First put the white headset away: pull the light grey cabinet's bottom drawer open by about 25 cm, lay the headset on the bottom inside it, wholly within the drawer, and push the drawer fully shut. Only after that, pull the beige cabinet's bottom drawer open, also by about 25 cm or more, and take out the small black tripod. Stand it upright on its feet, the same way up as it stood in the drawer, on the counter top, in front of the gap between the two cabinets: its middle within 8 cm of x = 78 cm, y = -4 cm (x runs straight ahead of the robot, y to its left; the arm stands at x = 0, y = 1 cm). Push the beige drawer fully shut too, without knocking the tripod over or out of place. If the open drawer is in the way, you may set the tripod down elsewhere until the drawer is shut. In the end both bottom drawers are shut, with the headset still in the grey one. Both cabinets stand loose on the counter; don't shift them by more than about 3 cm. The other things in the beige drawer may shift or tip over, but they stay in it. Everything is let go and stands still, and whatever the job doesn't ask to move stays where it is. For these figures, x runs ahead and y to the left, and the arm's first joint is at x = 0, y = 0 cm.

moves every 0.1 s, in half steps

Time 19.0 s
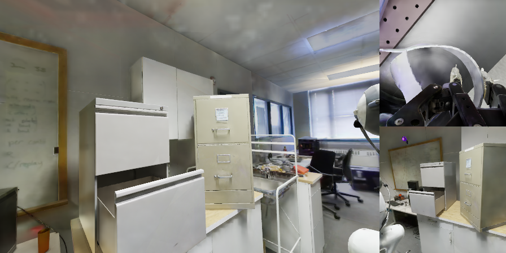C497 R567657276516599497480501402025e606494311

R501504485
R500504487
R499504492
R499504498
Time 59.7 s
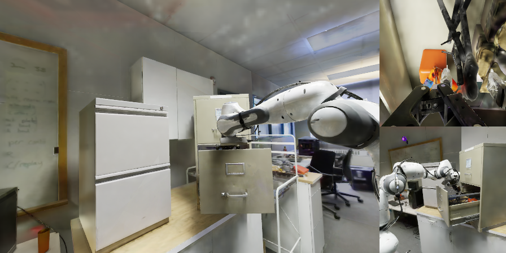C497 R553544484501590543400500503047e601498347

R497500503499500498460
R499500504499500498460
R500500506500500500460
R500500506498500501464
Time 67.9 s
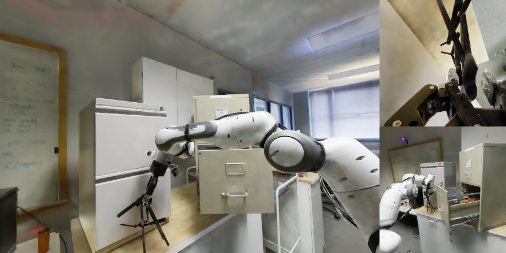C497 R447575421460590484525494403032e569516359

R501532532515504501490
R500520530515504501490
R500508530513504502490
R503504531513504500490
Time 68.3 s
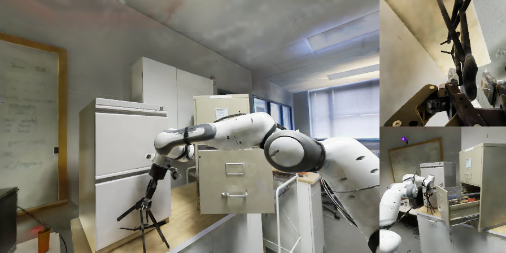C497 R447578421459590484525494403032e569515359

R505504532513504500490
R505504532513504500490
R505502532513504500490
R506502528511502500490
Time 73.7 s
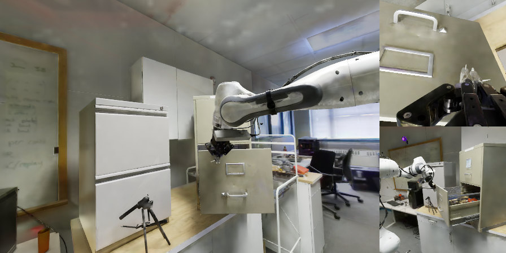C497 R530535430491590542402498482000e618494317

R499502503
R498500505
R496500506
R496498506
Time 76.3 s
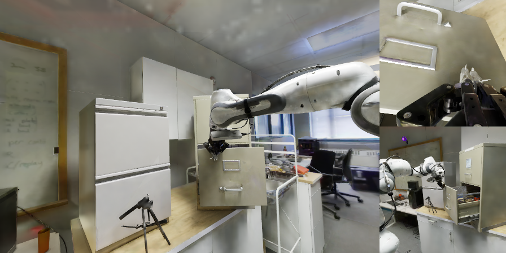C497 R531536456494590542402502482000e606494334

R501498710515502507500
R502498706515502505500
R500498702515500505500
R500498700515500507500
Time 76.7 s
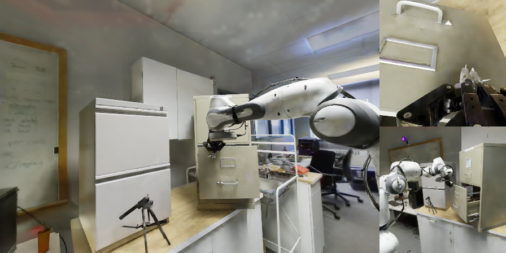C497 R532536479494589545401502483000e598499348

R499496698515500507500
R498496684515502507500
R497496669515502505500
R496496637514502503500
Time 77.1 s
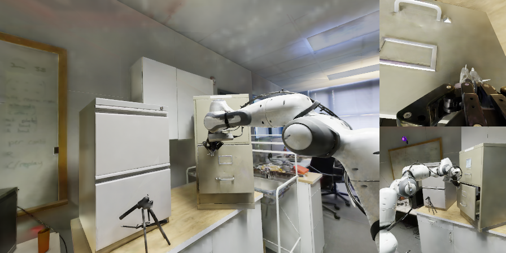C497 R532536499492587549401501484000e591507363

R496496608511500502500
R495494580508500504500
R493492564506500504500
R494492553506500504500
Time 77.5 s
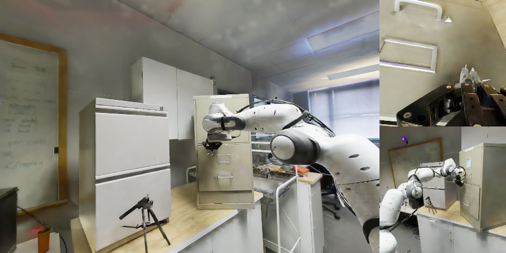C497 R533537507493587549401501484000e588514371

R493492551508500504500
R493492551508498504500
R494492553508498505500
R494492555508498505500
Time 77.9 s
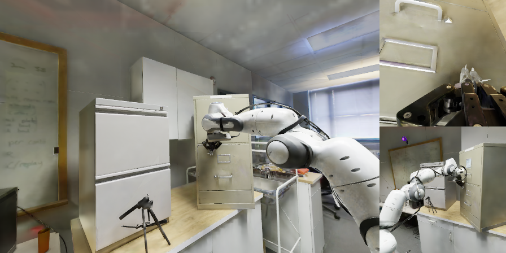C497 R533537510493587548401501484000e586517375

R493492558510500505500
R494492560510500505500
R494492566512500504500
R494492566515498505500
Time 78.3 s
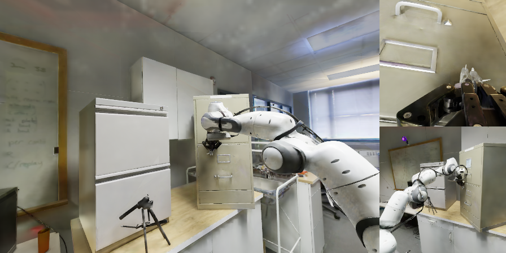C497 R533537510494589545401501484000e585522379

R494492566517498507500
R494492566519498506500
R494492566519498506500e494540530
R494492566521498505500
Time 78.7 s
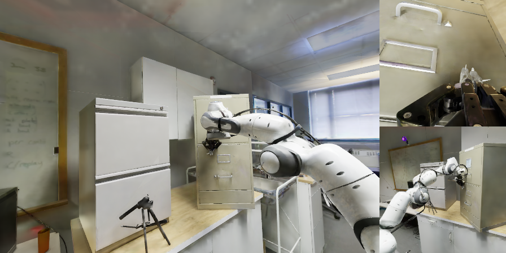C497 R533537510494590544401501484000e584525381

R494492566521498505500e496534525
R494492566521498505500
R494492566521498505500
R495492568522498507500
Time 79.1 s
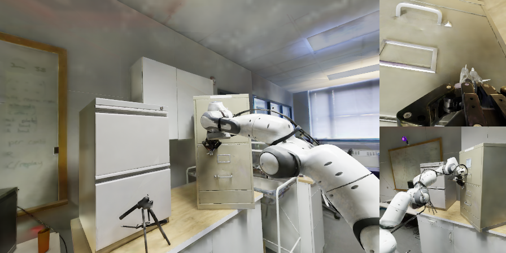C497 R533537510494590544401501484000e584526382

R495492568522498507500
R495492568522498507500
R494492566522498507500
R487490545522496507500
R486490537522496507500
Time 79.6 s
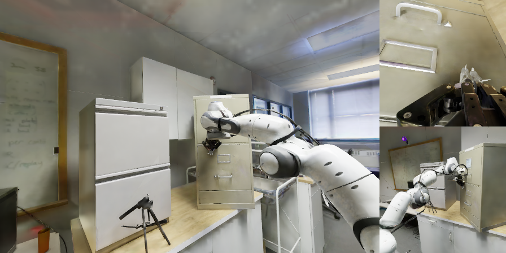C497 R533537510494590544401501484000e584525381

R477488508521492505500
R470484468520488503500
R462482429518484502500
R460486389511478500500
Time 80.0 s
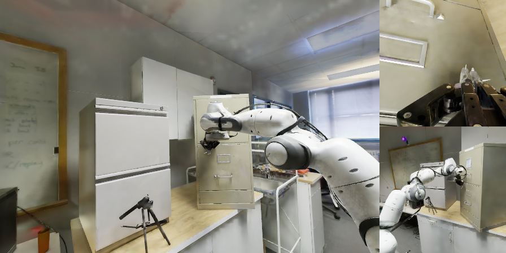C497 R528535508490586550402501479000e586516373

R462492352502474499500
R459500334499464498514
R457506326499458496506
R450516327499448496512
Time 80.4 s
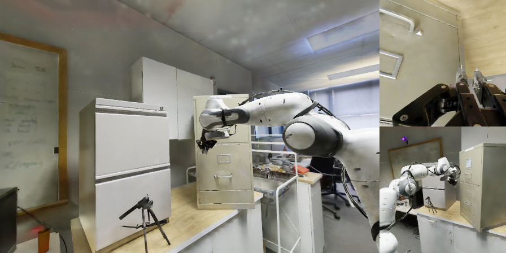C497 R519533488484587547408504462009e591505359

R445524329497440497500
R440530339495434498514
R439532350495432498507
R434532364497432499513
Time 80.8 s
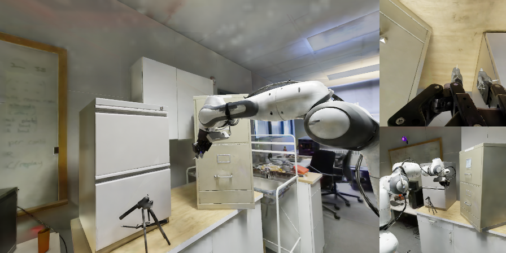C497 R509537467474590536426505433023e595499348

R427534373497432499507
R417536383496432499512
R411538390496432499506
R406540398495432498510
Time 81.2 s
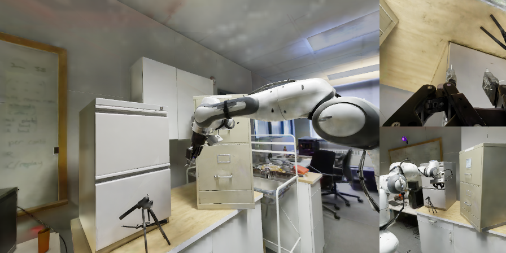C497 R496542450466591523454506411036e595498345

R400544404492432496505
R389548417492432496510
R379550429492432496506
R371550438493434498510
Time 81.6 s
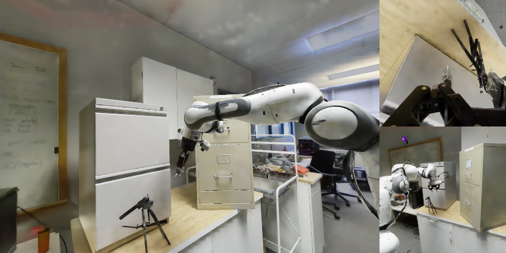C497 R482550437465593508488504401047e590501348

R365548443491434499505
R377540453491442499506
R390532461491450499500
R422516479494468502500
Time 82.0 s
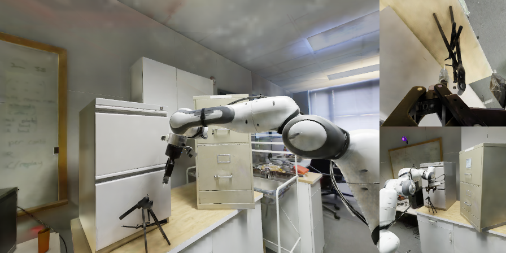C497 R467558429468595495518500402053e580507356

R450502490497482503500
R471492498499492504500
R484488497
R487488494
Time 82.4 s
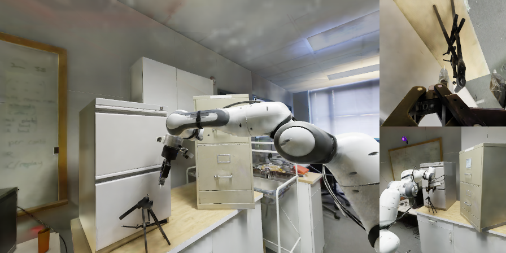C497 R463559429468594492523500403053e577511359

R489490493
R489494493
R492498495
R495500498
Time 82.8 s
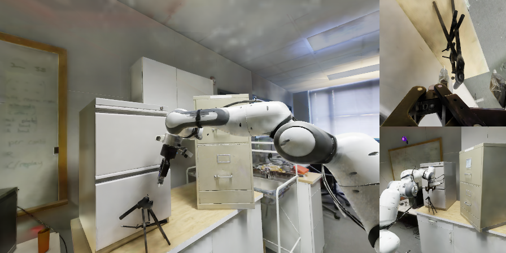C497 R462558428467594492524500403053e576511359

hold
hold
hold
hold
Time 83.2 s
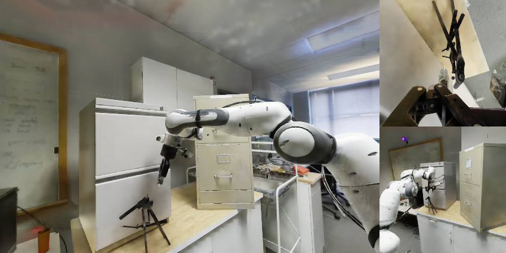C497 R462558428467594492523500403053e576511359

hold
hold
R481520494499500503500
R462540488498502507500
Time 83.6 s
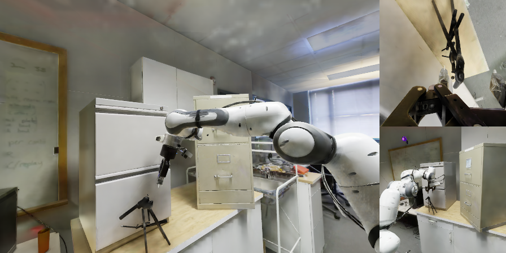C497 R461559428466594491524499403053e576511359

R446562485498502511500
R435578485498504513500
R446574485498504511500
R457564488499502509500
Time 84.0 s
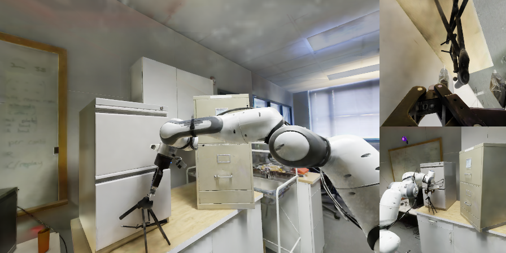C497 R452569426462592490523499403053e573514360

R469550490501502508500
R473542491503502508500
R476540492502502506500
R478542491
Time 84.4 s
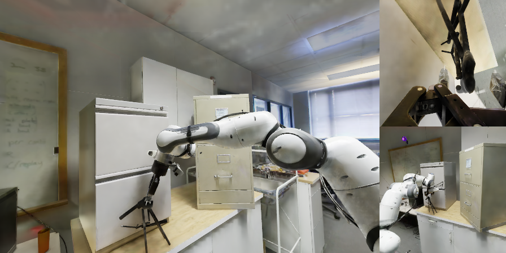C497 R449575425460591490522499403053e571515361

R484530491501502504494
R489520493501502504494
R494508496501502504495
R497502497
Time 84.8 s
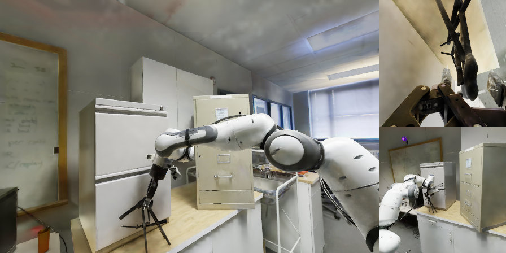C497 R447579425460591490522499403047e570516361

R497500497
R497500497
R501500496
R503500497
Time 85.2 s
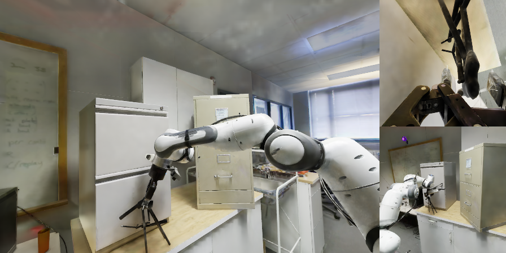C497 R446579424459591490522500402047e570516361

R508500497
R508496499
R508496499500500500460
R506496498502500499460
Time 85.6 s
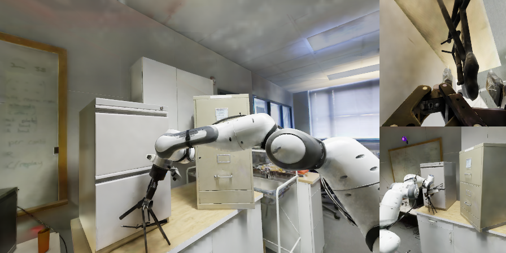C497 R447579424458590490522500402040e571515361

R504498499502500499460
R502500499500500500464
R500500500499500498468
R500500500499500498468
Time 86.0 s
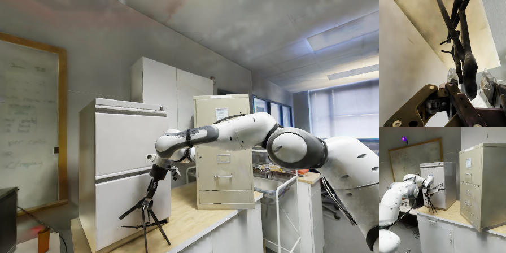C497 R447578424458590491522500402032e572515361

R500500500499500498468
hold
hold
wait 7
R497500503
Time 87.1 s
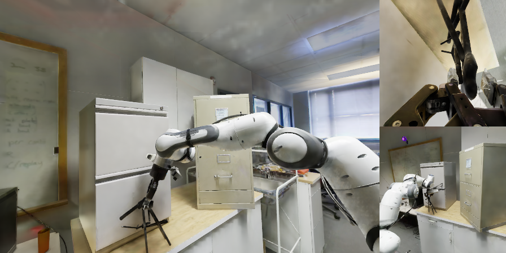C497 R447578424459591490522499402032e572515361

R497500503
R495500504
R495500504
R495500504
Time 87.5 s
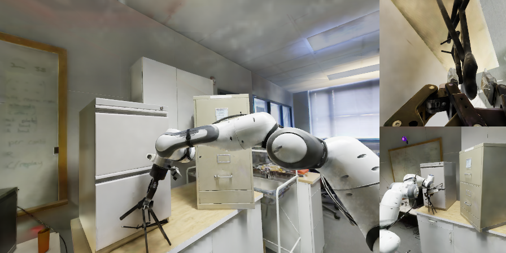C497 R447578424460591490522499402032e571515361

R495500504
R497500503
hold
hold
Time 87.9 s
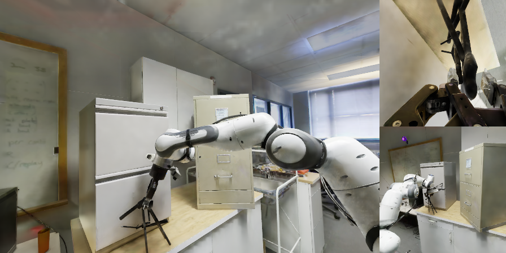C497 R447578424459591490522499402032e571515361

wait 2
R501474504
R504446505
R529434528
R554430549
R587450577
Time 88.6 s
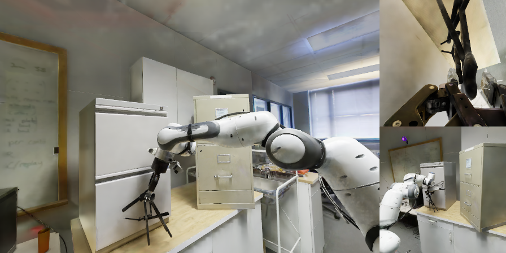C497 R450571429459591491521500402032e572515362

R613466595
R626478603
R630482600499494503490
R619482589498492505490
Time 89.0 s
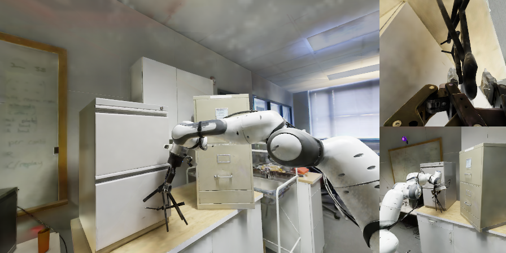C497 R468569447461592493520501402032e578515366

R607482578496492506490
R597482569496494506490
R588484568496494506490
R582488568496494506490
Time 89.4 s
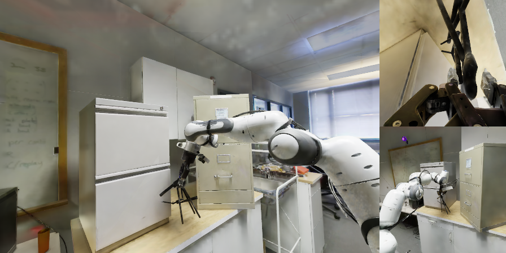C497 R484568460462592493520500402032e582515370

R578492574496494508490
R575494577496492508490
R576496581496492508490
R561502569497494510490
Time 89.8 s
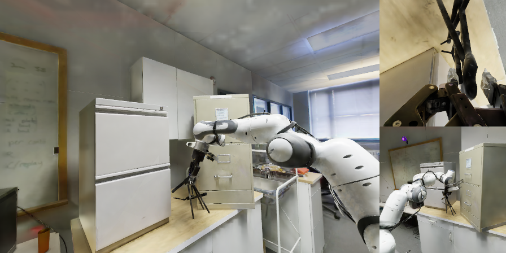C497 R498569472463592492520500402032e585519376

R547508560497494510490
R526516537497494510490
R512518521497494510490
R501522508497494510490
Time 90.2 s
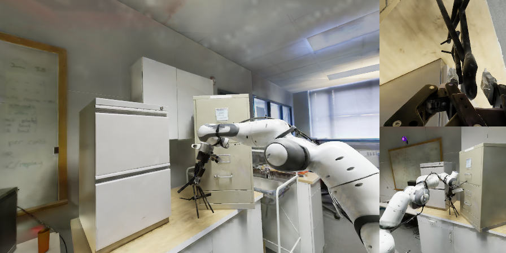C497 R504573479462592491521499402032e586522380

R497522503499494509490
R496522501499496509490
R496526501501496508490
R496516501502498510490
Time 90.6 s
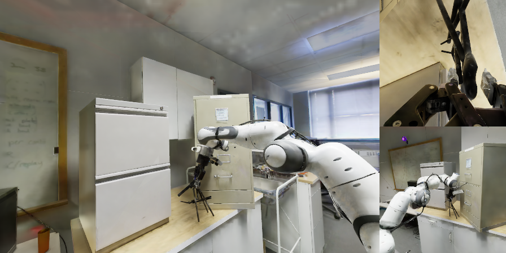C497 R504578479463592490522498402032e586524381

R496508501502498510490
R497500499501498508490
R499500498501498508490
R499500498501498508490
R495496491501498508490
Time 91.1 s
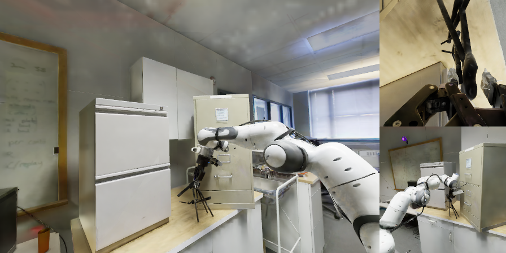C497 R503578480461592490522499402032e586524381

R492492484500498506490
R491492474
R485492465
R485494465
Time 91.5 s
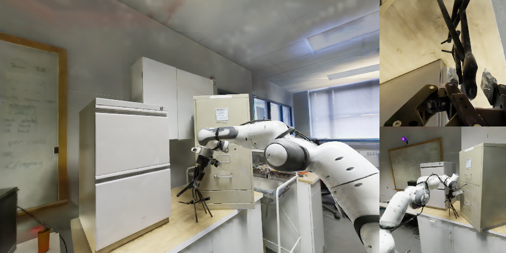C497 R502578478460591490522500403032e586522380

R486498467
R492500473
R496502478
R498502482
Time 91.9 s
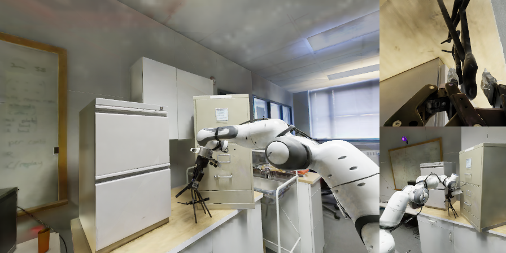C497 R501578477460591491523500403032e586521378

R498502482
R498502482
R498502482
R498502482
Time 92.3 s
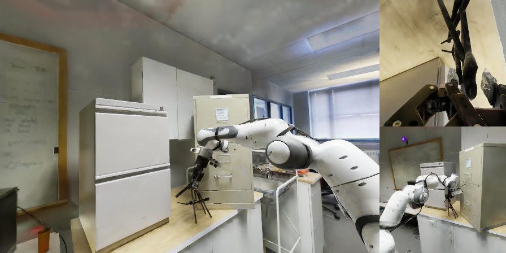C497 R501578476460591491522500403032e587520378

R498502484
R498502488
R499502492
hold
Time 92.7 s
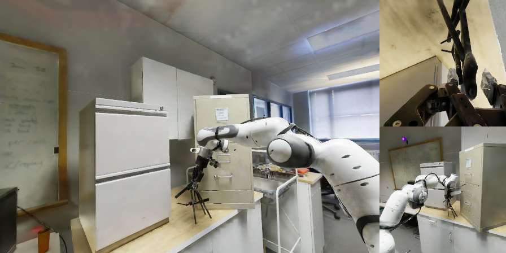C497 R500578474459591490523500403032e587519377

hold
hold
hold
hold
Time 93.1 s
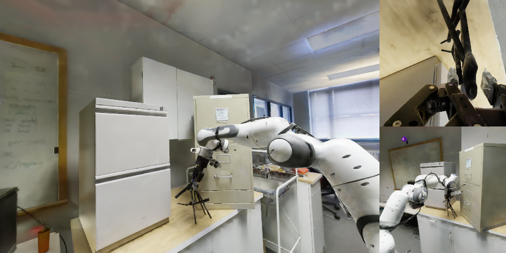C497 R500578474459591490523500403032e587519377

hold
hold
R501500502500500500522
R501498502500500500522
R504472501500500500522
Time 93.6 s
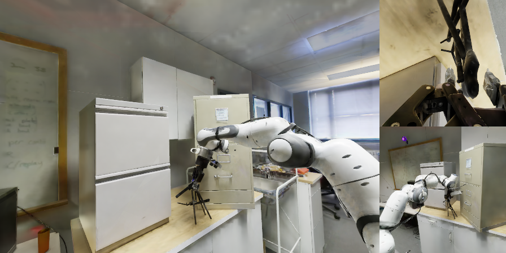C497 R500579474459591490523499403042e587519377

R507442502500500500515
R513410495500500500507
R519388489
R526382467500502500510
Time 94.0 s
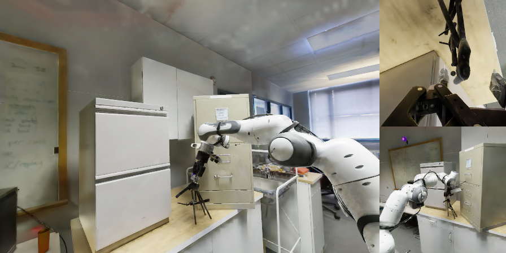C497 R502569473459591490524500403054e588517375

R532384448500502500511
R536398423499504498519
R543412402497504499512
R544430399497504497518
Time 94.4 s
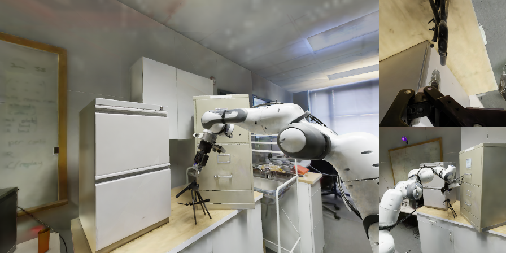C497 R505554464458590490525501403074e592510368

R544442403497504497510
R535464432497506497507
R526480459497506497500
R518492479497506499500
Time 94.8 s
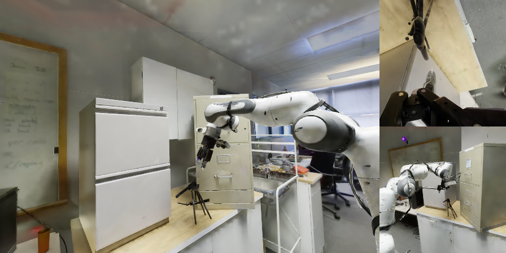C497 R509549454459591490525501403082e596503358

R510498492
R506496500
R505492502
R503488503
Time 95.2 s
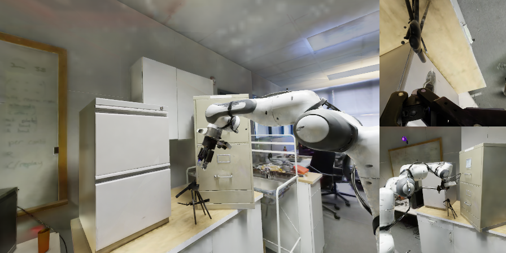C497 R510550454459591489524499403082e596503358

R501488502
R498492501
hold
hold
